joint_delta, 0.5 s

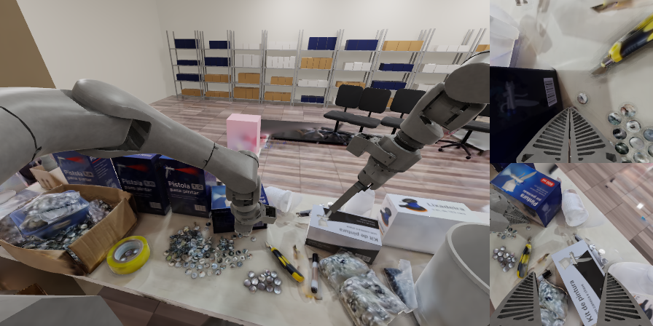R joints 3 -82 -80 -119 80 -76 14, 246 -292 223, 26 22 -94, 64 -77 0, 119. L joints -7 14 121 -97 -66 57 4, 292 12 22, 38 -3 -92, -92 7 -38, 0. Base. Camera -229 25 635, 86 -1 -51, 0 -100 1

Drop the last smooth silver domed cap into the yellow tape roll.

L506498503506507495501500 B500500500
